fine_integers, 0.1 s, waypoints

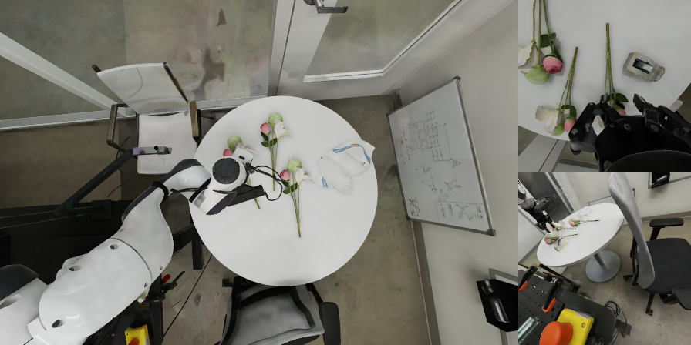R 542 343 113, 0 2 -100, -97 -23 0, 63. Camera 622 292 961, 0 7 -100, 100 -8 0
54192,34261,11307,-24575,19370,169,6277

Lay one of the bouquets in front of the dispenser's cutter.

55755,35478,9518,-25438,18425,77,6288
